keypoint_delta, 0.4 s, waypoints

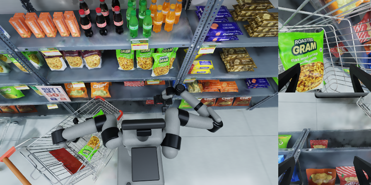R 184 1059 500, -3 100 -1, -100 -3 -4, 89. L -417 1260 426, 22 58 79, 57 -73 37, 76. Camera 1043, 1 87 49, 100 -1 0

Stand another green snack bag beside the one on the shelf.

L496549490470503512480508488
